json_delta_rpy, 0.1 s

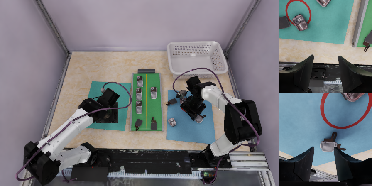R 235 -257 36, 0 4 -100, 71 -70 -3, 47. L 175 206 122, 37 0 -93, 1 -100 1, 55. Camera -157 25 954, 51 3 -86, 1 -100 -3

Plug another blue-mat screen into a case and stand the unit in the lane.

{"right": {"position": {"x": 0.5, "y": 0.3, "z": -1.1}, "grip": 0.55}}
